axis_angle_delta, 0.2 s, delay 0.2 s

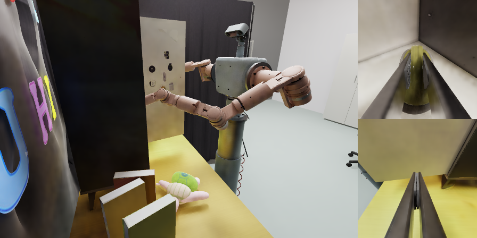R 431 -366 246, 0 94 -34, 100 0 0, 0. L 735 -89 406, 72 -56 -41, -61 -79 0, 15. Camera 718 923 724, -32 -88 -34, -94 34 0

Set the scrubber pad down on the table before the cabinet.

right position: 0.0 0.0 0.0; rotation: -0.58 -0.26 -0.78 0.1
left position: -3.6 0.4 0.1; rotation: -0.57 -0.74 0.36 2.7; gripper: 0.0
